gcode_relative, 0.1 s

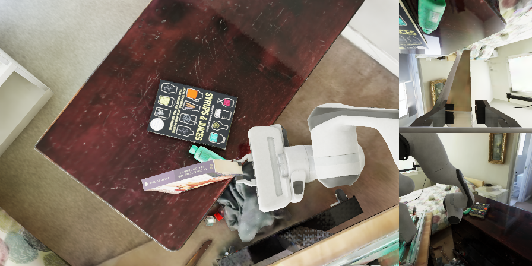R 394 156 176, 30 96 0, -95 29 14, 24. Camera 375 269 1340, 12 -5 -99, -41 -91 0

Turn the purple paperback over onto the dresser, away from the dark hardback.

G91 G1 X-7.7 Y8.6 Z-3.0 A2.3 B8.8 C0.2 S0.0
